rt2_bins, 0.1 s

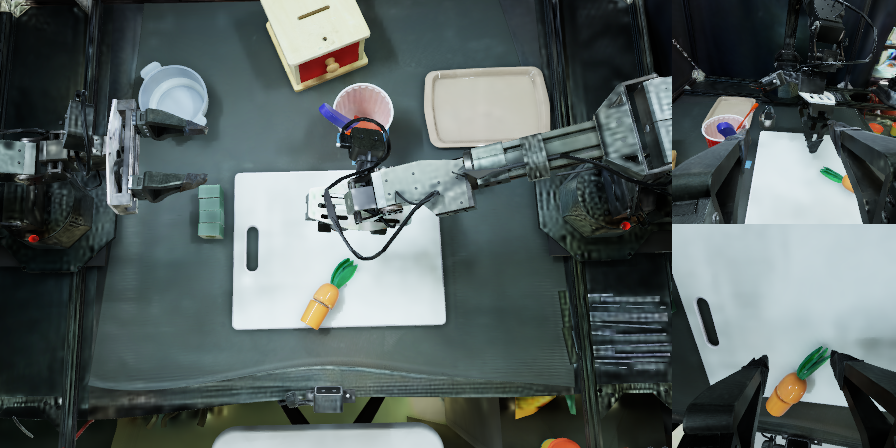R -48 -27 113, 5 24 -97, -4 -97 -24, 45. L 19 161 272, 5 -100 -3, -99 -5 14, 62. Camera -223 -18 982, 20 0 -98, -2 -100 0

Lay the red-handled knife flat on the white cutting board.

0 128 128 137 124 131 126 69 129 125 126 134 128 128 0
